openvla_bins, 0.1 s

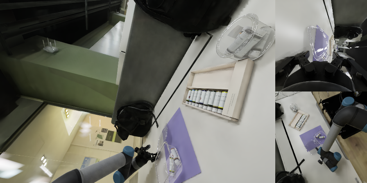R 111 381 729, 64 -70 -32, -77 -58 -27, 85. Camera 347, -96 -25 -12

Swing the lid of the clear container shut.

129 126 127 128 128 128 255
